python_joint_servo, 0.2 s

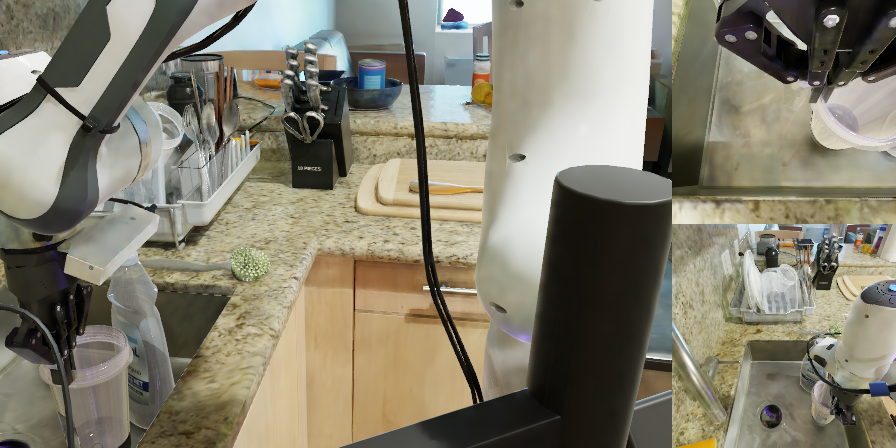R joints 37 6 14 -136 -3 142 -4, 321 391 215, -1 0 -100, 82 -57 0, 6. Camera -348 383 644, 83 -41 -39, -44 -90 0
arm.servo_j([0.639, 0.111, 0.242, -2.369, -0.048, 2.482, -0.063])
arm.gripper.move(0.006)

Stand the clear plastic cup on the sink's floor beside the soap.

arm.servo_j([0.643, 0.203, 0.230, -2.341, -0.084, 2.546, -0.025])
arm.gripper.move(0.000)
